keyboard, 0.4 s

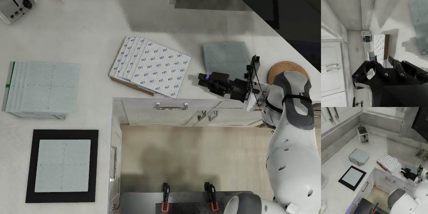R 205 873 314, -91 23 35, 21 97 -11, 46. Camera 990, 6 97 23, 100 -6 0

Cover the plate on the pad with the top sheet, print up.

> a36 f10 w14 j1
